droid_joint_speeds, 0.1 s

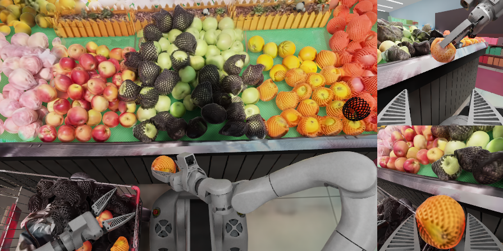R joints 37 -32 -131 -143 141 21 -37, 444 138 21, 50 56 -67, 49 -81 -31, 91. L joints 144 37 -40 -111 -45 -11 -63, 327 301 -40, 64 -74 -21, -75 -66 2, 112. Camera 74 31 1016, 49 2 -87, 0 -100 -2

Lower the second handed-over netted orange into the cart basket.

[0.00, 0.00, 0.00, 0.00, 0.00, 0.00, 0.00, 0.34, -0.55, 0.02, 0.58, -0.03, -0.04, -0.08, 0.18, 0.01]
